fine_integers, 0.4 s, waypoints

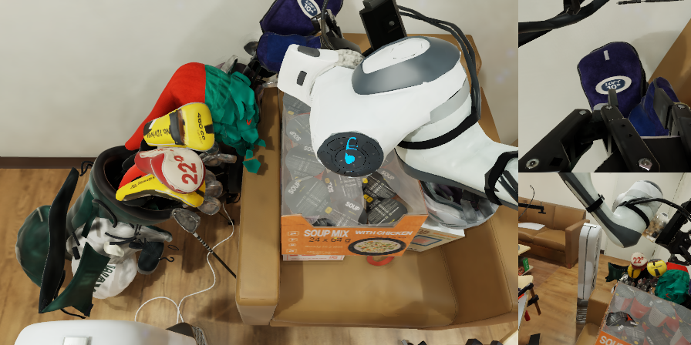R 752 -143 449, 74 -58 -34, -56 -25 -79, 39. Camera 389 243 906, 38 -24 -89, -54 -84 0
75249,-14347,44913,-16355,18011,-16769,3879

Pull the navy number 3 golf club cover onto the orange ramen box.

73925,-12505,33008,-14562,14874,-18281,8843
